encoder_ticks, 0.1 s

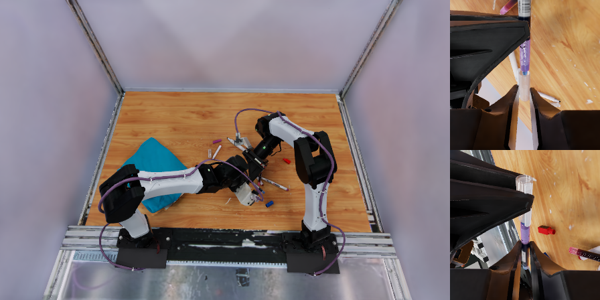R joints 23 119 86 -80 -49 -42, 218 -90 88, -52 60 -60, 56 -29 -78, 9. L joints -63 94 58 -15 -11 80, 247 -38 101, 44 -47 -76, -49 58 -65, 13. Camera -178 -12 970, 51 3 -86, 3 -100 -1
2308,3397,3030,1140,1496,1574,9,1330,3114,2713,1881,1926,2960,13

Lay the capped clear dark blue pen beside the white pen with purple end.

2308,3397,3030,1140,1496,1574,0,1311,3125,2719,1885,1913,2943,0
